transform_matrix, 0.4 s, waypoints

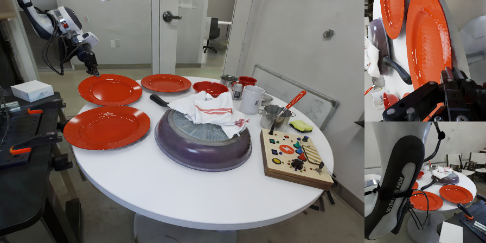R 345 335 62, 26 -80 -54, -19 51 -84, 5. Camera 315 -607 365, 39 76 -52, 90 -42 7
matrix: -0.948 -0.187 0.256 0.345 -0.316 0.509 -0.800 0.335 0.020 -0.840 -0.542 0.062; gripper: 0.005

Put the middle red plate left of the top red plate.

matrix: -0.957 -0.166 0.240 0.348 -0.292 0.550 -0.782 0.344 -0.002 -0.818 -0.575 0.023; gripper: 0.000
